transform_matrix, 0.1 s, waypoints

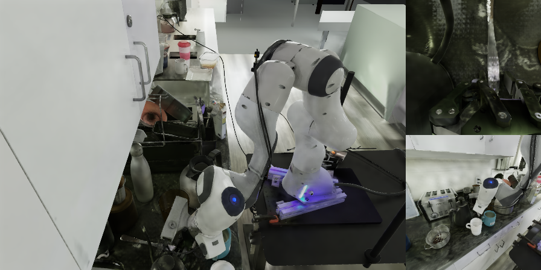R 504 313 162, 48 -13 -87, -26 -97 0, 36. Camera 424 780 993, -1 -79 -62, -100 1 0
matrix: 0.839 -0.258 0.478 0.504 -0.225 -0.966 -0.128 0.313 0.495 0.000 -0.869 0.162; gripper: 0.036

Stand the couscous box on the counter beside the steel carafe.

matrix: 0.841 -0.264 0.471 0.495 -0.228 -0.964 -0.133 0.313 0.490 0.005 -0.872 0.193
